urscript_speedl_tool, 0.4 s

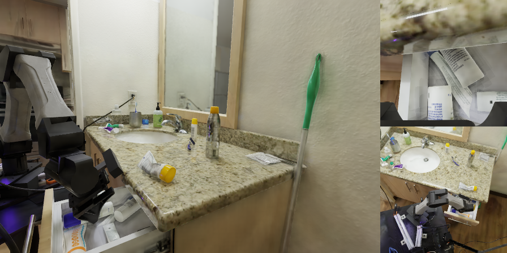R -263 331 480, 32 80 50, 55 28 -79, 45. Camera 226, 1 15 99, 100 -4 0

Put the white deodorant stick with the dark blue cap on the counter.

speedl(in_tool([0.001, -0.001, 0.000, 0.00, 0.00, 0.00]), a=5)
rq_move(95)
